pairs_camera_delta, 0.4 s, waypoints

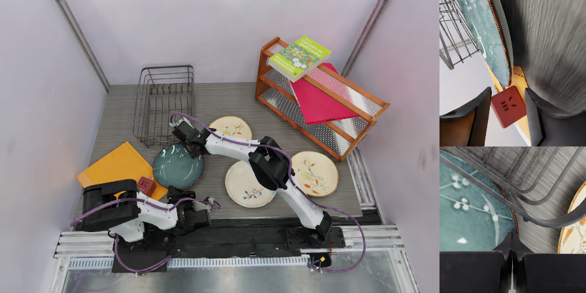R -99 17 1087, -21 -4 98, 79 -59 15, 0. L -181 178 997, -12 -48 87, 0 88 48, 39. Camera 980, -2 -52 -85

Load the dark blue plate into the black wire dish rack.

R: position x=-2 y=+8 z=+11 rotation rx=+0.3 ry=-0.5 rz=+0.2 | L: position x=+16 y=-19 z=+23 rotation rx=+0.0 ry=+3.6 rz=-0.4 grip=-1
